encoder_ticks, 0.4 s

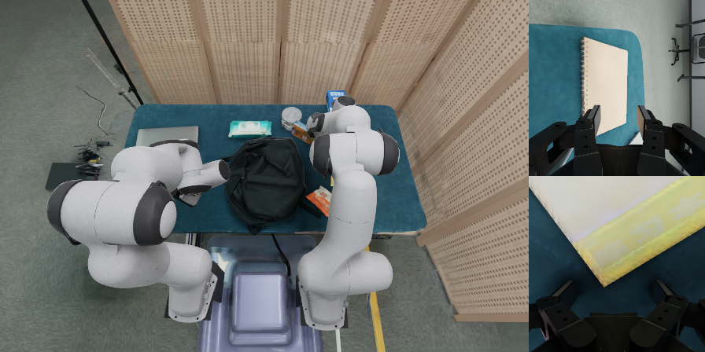R joints 4 39 -10 -107 10 144 70, 625 -314 6, -3 -1 -100, -80 60 2, 85. L joints -4 -9 -1 -164 68 121 82, 306 382 131, -1 80 -60, 13 60 79, 42. Camera -128 -40 1134, 46 3 -89, 5 -100 -1
2090,2490,1937,831,2160,3682,2842,85,2001,1943,2037,176,2816,3428,2979,42

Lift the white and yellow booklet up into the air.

2075,2485,1938,840,2161,3683,2856,85,2001,1943,2037,176,2816,3428,2979,42
